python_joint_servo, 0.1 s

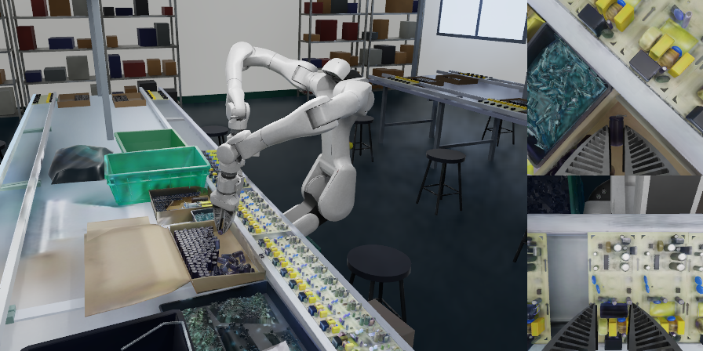R joints 35 -40 -136 -124 -6 11 55, 384 -111 78, 6 1 -100, 0 100 1, 38. L joints -13 48 121 -100 -7 0 -51, 507 119 25, 7 -23 -97, -68 70 -21, 15. Camera 912 1686 826, -32 -88 -34, -94 34 0
right.servo_j([0.606, -0.690, -2.367, -2.173, -0.108, 0.195, 0.957])
right.gripper.move(0.038)
left.servo_j([-0.225, 0.841, 2.115, -1.748, -0.128, 0.003, -0.898])
left.gripper.move(0.015)

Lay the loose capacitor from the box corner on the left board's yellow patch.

right.servo_j([0.619, -0.695, -2.363, -2.178, -0.094, 0.204, 0.965])
right.gripper.move(0.040)
left.servo_j([-0.238, 0.845, 2.112, -1.751, -0.135, 0.000, -0.909])
left.gripper.move(0.007)
